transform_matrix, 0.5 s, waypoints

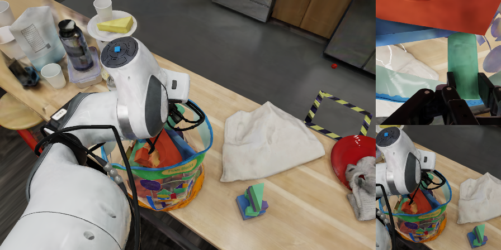R 536 209 278, 36 -8 -93, 47 88 11, 32. Camera 147 -10 882, 50 22 -83, 41 -91 0
matrix: -0.805 0.471 0.360 0.536 0.477 0.875 -0.079 0.209 -0.352 0.108 -0.930 0.278; gripper: 0.032

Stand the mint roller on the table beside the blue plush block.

matrix: -0.811 0.467 0.352 0.538 0.472 0.878 -0.077 0.207 -0.345 0.104 -0.933 0.313; gripper: 0.000
